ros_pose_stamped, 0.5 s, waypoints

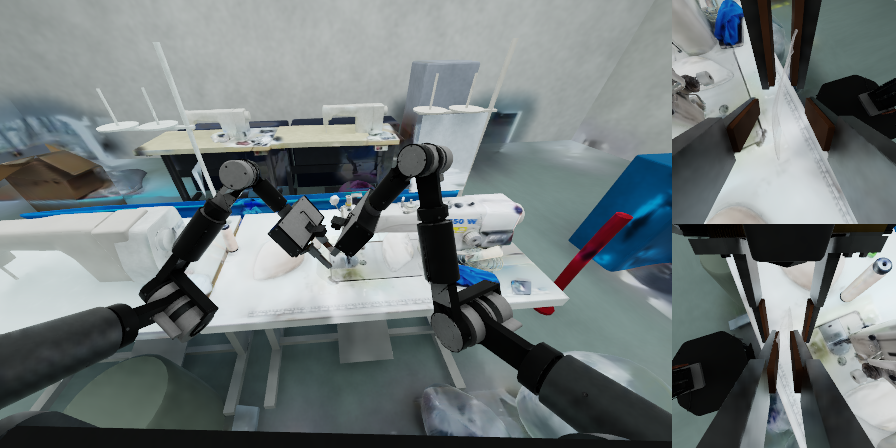R 548 12 196, 15 47 -87, 95 -30 0, 9. L 554 28 163, -20 -64 -75, -95 30 0, 42. Base. Head 0 37. Camera 126 -4 604, 79 3 -61, 2 -100 -2
right_pose: {position: {x: 0.5478, y: 0.0124, z: 0.1964}, orientation: {x: -0.779, y: -0.572, z: -0.208, w: 0.151}}
right_gripper: {position: 0.0088}
left_pose: {position: {x: 0.5541, y: 0.0284, z: 0.1626}, orientation: {x: 0.551, y: -0.754, z: 0.212, w: 0.287}}
left_gripper: {position: 0.0415}
base: {forward: 0.0000, left: 0.0000, turn_left: 0.000}
head: {pan: 0.000, tilt: 0.649}

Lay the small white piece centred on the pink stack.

right_gripper: {position: 0.0030}
left_pose: {position: {x: 0.5543, y: 0.0281, z: 0.1625}, orientation: {x: 0.549, y: -0.754, z: 0.214, w: 0.289}}
left_gripper: {position: 0.0022}
